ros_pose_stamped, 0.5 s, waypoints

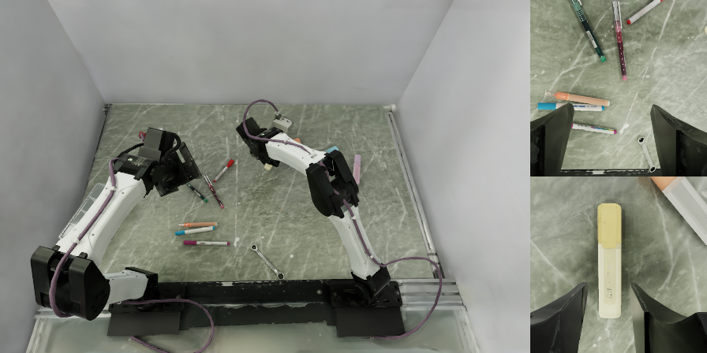R 468 -56 45, 61 -34 -72, -50 -87 -1, 41. L 288 202 180, 54 -12 -83, 34 -88 35, 73. Camera -179 18 968, 52 -4 -85, -3 -100 3
right_pose: {position: {x: 0.4675, y: -0.0561, z: 0.0454}, orientation: {x: 0.894, y: -0.242, z: 0.365, w: 0.092}}
right_gripper: {position: 0.0406}
left_pose: {position: {x: 0.2885, y: 0.2024, z: 0.1800}, orientation: {x: 0.932, y: 0.215, z: 0.263, w: 0.125}}
left_gripper: {position: 0.0731}

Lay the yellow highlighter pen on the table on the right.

right_pose: {position: {x: 0.4633, y: -0.0543, z: 0.0214}, orientation: {x: 0.892, y: -0.245, z: 0.364, w: 0.105}}
left_gripper: {position: 0.0723}
